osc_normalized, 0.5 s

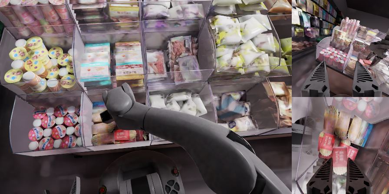R 445 -23 140, 11 -9 -99, 98 18 9, 60. L 215 271 231, 93 2 -36, 14 -94 30, 119. Base. Camera 196 -15 948, 38 -12 -92, -23 -97 3

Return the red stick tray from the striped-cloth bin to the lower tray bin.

[0.014, -0.019, -0.318, 0.001, 0.009, -0.001, 0.10, 0.000, 0.000, 0.000, 0.000, 0.000, 0.000, -0.98, 0.000, 0.000, 0.000]
